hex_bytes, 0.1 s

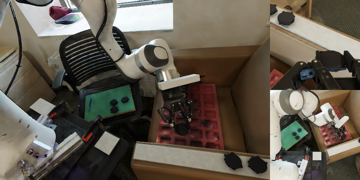R 74 543 305, 15 60 -79, -96 -9 -25, 46. Camera 545, -13 71 70, 98 19 0

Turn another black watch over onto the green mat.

77A84E7A77DB77B7C5EE1
